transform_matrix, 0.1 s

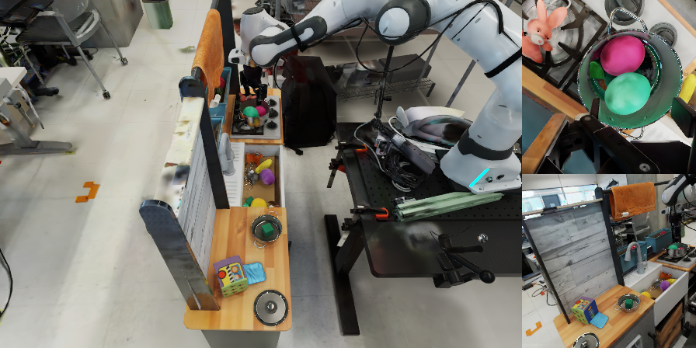R 669 -394 145, 0 0 -100, -64 77 0, 75. Camera 620 634 895, 1 -64 -77, -100 -3 1
matrix: -0.770 -0.638 -0.002 0.669 -0.638 0.770 0.001 -0.394 0.001 0.002 -1.000 0.145; gripper: 0.075

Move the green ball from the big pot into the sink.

matrix: -0.770 -0.638 -0.004 0.666 -0.638 0.770 0.005 -0.392 0.000 0.007 -1.000 0.145
